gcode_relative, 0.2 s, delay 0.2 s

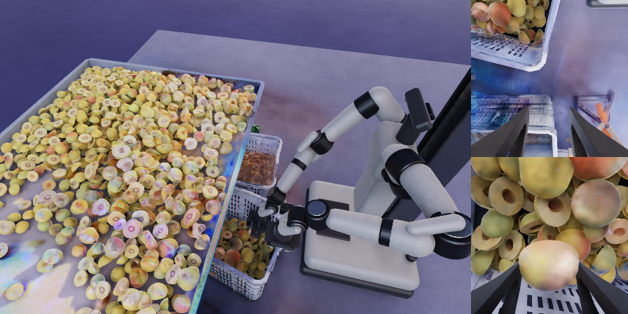R 435 139 180, 17 20 -96, 98 -7 16, 51. L 332 357 512, 1 -1 -100, -100 2 -1, 38. Camera 381 799 1399, 15 -66 -74, -97 -22 1

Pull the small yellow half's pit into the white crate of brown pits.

T1 G91 G1 X2.7 Y1.8 Z-7.2 A0.0 B0.0 C0.0 S48.2
T2 G91 G1 X-1.2 Y2.4 Z1.9 A0.2 B0.4 C0.1 S39.5
